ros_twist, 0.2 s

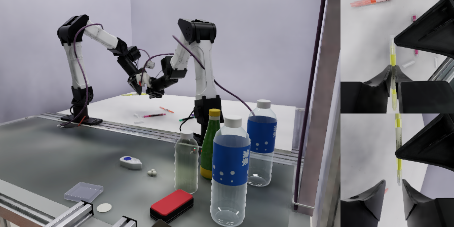R 279 113 99, 9 89 -45, 41 38 83, 32. L 268 163 107, 21 -59 -78, -66 -67 34, 9. Camera -770 -561 325, 85 45 -26, 47 -88 0

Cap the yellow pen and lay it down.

right_twist: {linear: {x: 0.025, y: -0.241, z: -0.037}, angular: {x: -0.80, y: 0.84, z: -0.29}}
right_gripper: {position: 0.032}
left_twist: {linear: {x: 0.163, y: -0.056, z: 0.007}, angular: {x: 0.33, y: -0.35, z: -0.15}}
left_gripper: {position: 0.000}
